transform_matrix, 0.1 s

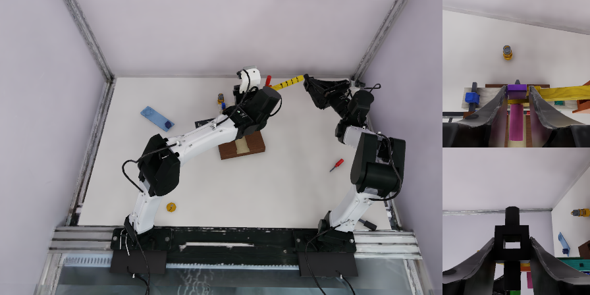R 487 -278 252, 89 46 0, -1 1 -100, 34. L 430 -25 256, 94 22 -27, 23 -97 1, 20. Camera -185 27 990, 49 1 -87, 1 -100 -1
right matrix: 0.462 -0.007 0.887 0.487 -0.887 0.010 0.462 -0.278 -0.012 -1.000 -0.002 0.252; gripper: 0.034
left matrix: 0.256 0.227 0.940 0.430 0.071 -0.974 0.216 -0.025 0.964 0.011 -0.265 0.256; gripper: 0.020

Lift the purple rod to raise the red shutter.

right matrix: 0.462 -0.010 0.887 0.487 -0.887 0.010 0.462 -0.278 -0.014 -1.000 -0.004 0.252; gripper: 0.000
left matrix: 0.240 0.232 0.943 0.427 0.113 -0.971 0.210 -0.019 0.964 0.056 -0.259 0.290; gripper: 0.000
